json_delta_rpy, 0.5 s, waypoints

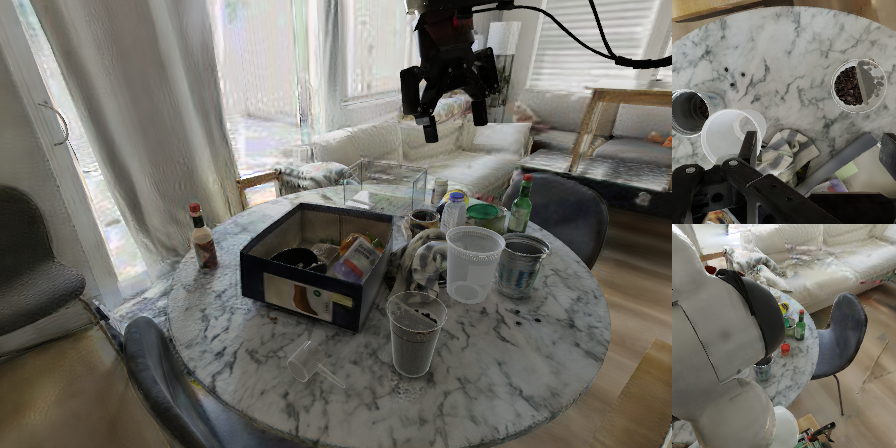R 417 55 386, -25 -9 -97, 21 97 -14, 88. Camera 120 511 510, 71 -54 -46, -62 -78 -3

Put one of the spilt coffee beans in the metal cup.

{"arm": {"position": {"x": -20.0, "y": -32.0, "z": -42.3}, "grip": 0.38}}
